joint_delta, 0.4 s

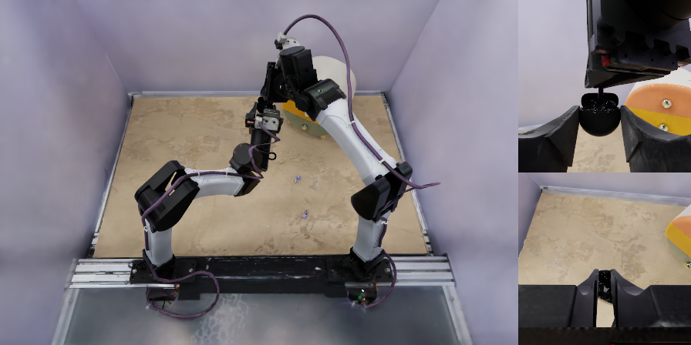R joints 33 109 121 -40 5 22, 448 -16 341, 78 41 -48, 29 -91 -30, 15. L joints -51 109 63 76 -39 25, 416 -11 308, 92 -13 37, -10 -99 -9, 49. Camera -166 9 950, 49 0 -87, 0 -100 0

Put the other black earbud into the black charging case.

R517449403593512501485 L500501503500497501457
